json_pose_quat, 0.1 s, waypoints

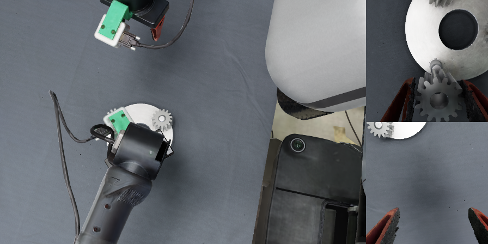R 378 -185 170, 1 4 -100, 95 -30 0, 64. L 338 36 60, 16 -17 -97, -73 -68 0, 42. Camera 219 203 831, 7 -32 -95, -98 -20 0
{"right": {"position": [0.378, -0.185, 0.170], "rotation": [0.013, -0.807, -0.591, -0.014], "gripper": 0.064}, "left": {"position": [0.338, 0.036, 0.060], "rotation": [0.048, 0.911, -0.395, 0.110], "gripper": 0.042}}

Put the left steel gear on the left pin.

{"right": {"rotation": [0.014, -0.804, -0.595, -0.015]}, "left": {"position": [0.340, 0.033, 0.060], "rotation": [0.050, 0.909, -0.398, 0.113], "gripper": 0.030}}
